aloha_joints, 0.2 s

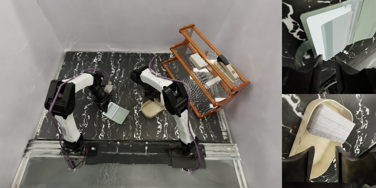R joints 39 125 103 -86 28 61, 292 -137 73, 9 -54 -84, -33 -81 48, 40. L joints -13 108 68 -60 26 21, 235 184 31, -25 -39 -89, -45 -76 46, 22. Camera -179 -40 931, 51 0 -86, 1 -100 1
[-0.226, 1.889, 1.191, -1.055, 0.453, 0.363, 0.24, 0.680, 2.184, 1.805, -1.505, 0.489, 1.073, 0.43]

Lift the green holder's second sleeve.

[-0.231, 1.895, 1.189, -1.052, 0.458, 0.363, 0.24, 0.680, 2.184, 1.805, -1.505, 0.487, 1.073, 0.43]
